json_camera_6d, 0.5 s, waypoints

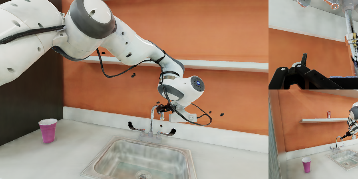R 189 141 833, -17 48 86, -98 -1 -19, 87. Camera 450, 6 -99 -15
{"arm": {"position": [0.189, 0.141, 0.833], "rotation": [0.082, 0.876, -0.475, -0.981, -0.012, -0.192], "gripper": 0.087}}

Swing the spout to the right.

{"arm": {"position": [0.208, 0.152, 0.840], "rotation": [0.063, 0.864, -0.499, -0.983, -0.032, -0.179], "gripper": 0.087}}
